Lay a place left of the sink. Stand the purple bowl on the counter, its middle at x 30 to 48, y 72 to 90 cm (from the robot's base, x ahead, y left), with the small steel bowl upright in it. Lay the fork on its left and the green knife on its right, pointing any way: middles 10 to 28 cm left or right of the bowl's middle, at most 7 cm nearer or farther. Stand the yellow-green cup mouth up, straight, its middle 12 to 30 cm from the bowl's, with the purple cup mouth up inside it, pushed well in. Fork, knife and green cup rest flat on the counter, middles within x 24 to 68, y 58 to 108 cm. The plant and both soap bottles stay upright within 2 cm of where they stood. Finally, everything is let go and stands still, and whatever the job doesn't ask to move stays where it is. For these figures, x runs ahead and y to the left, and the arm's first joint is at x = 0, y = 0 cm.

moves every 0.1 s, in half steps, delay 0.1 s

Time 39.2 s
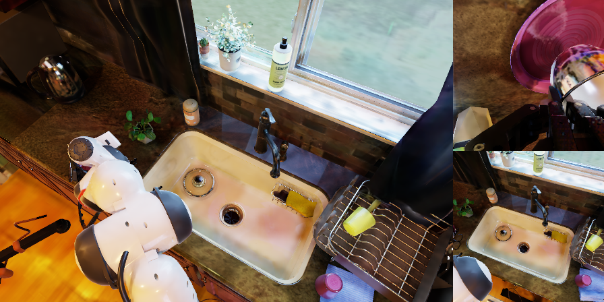C557 R380747403478586546403476498007e457640293

R482558524508498503493
R485558519506498502493
R486540515506498502493
R485524512505498503493
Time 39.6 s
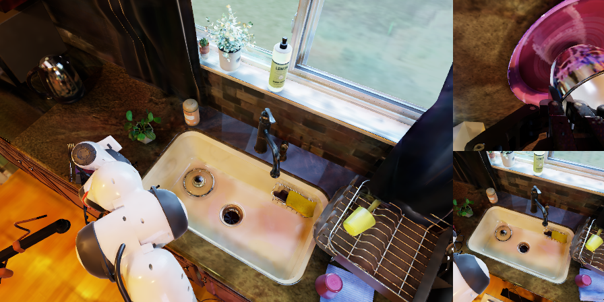C557 R379754405478586546403476498007e455645296

R487510513505498503493
R488504511505498503493
R491504511505498503493
R490506508
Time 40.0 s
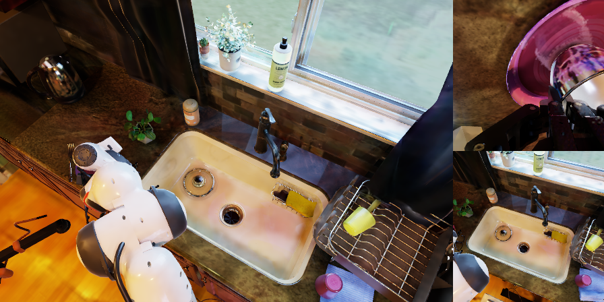C557 R379755406478585547403476498007e454647297

R494508506
R495508504
R496504502
hold
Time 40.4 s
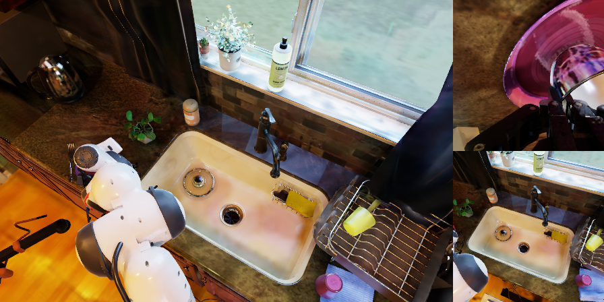C557 R378756406476584548403475496007e453648297

hold
hold
hold
R501500498500502500522
R501500498500502500523
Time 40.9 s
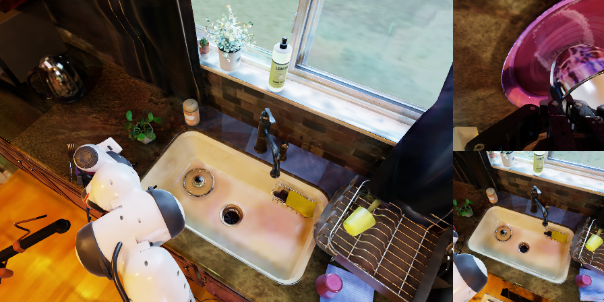C557 R378756407476584548403475496007e453648297

R501500498500500500522
R501500498500500500512
hold
hold
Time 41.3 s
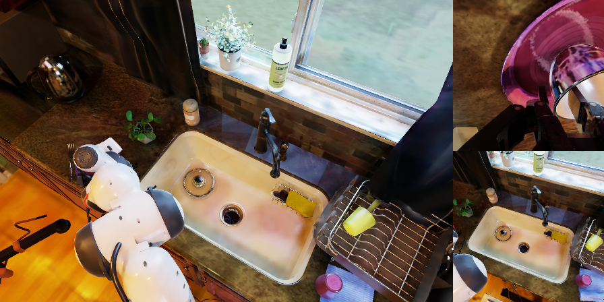C557 R378756407477584549403475497030e453647296

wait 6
R508476484
R514452471
R544414450498502499500
R575384432497504498500
R622378427492510497500
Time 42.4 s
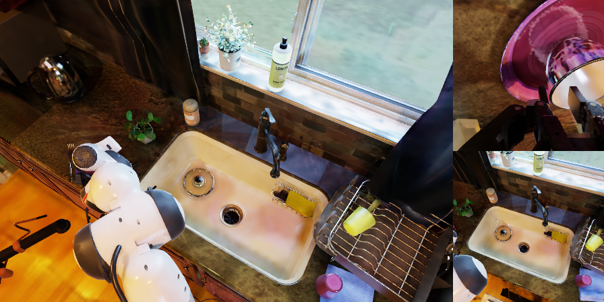C557 R379749405476583550403474497030e456642293

R659384425488514497500
R683398421486516493500
R689410418484514492500
R688420410482512491500
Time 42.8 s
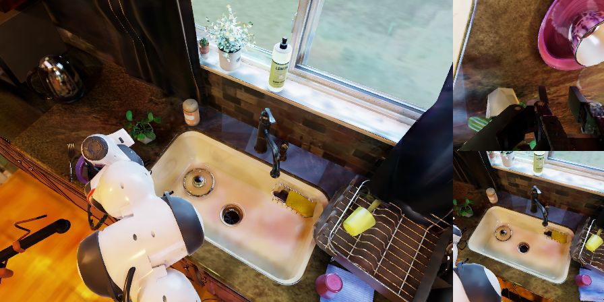C557 R398733401479584550404472506030e466629284

R684426405482512491500
R680430400483512489500
R678434396485510490500
R675440392485510490500
